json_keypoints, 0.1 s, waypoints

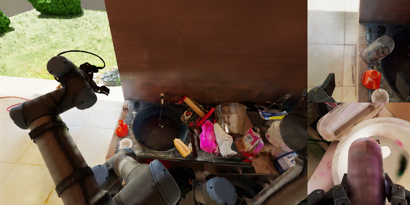R 389 -977 180, -12 12 -99, 71 71 0, 51. L 378 365 421, 48 -2 -88, 1 -100 3, 87. Camera -121 25 931, 67 4 -74, 8 -100 2
{"right": {"points": [403.4, -992.0, 298.6, 363.9, -1002.5, 180.3, 414.2, -952.0, 180.5]}, "left": {"points": [320.5, 366.9, 526.0, 378.7, 311.5, 422.0, 377.3, 418.5, 419.3]}}

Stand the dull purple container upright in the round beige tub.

{"right": {"points": [419.2, -1005.1, 252.8, 386.6, -995.6, 136.6, 409.0, -973.1, 136.5]}}
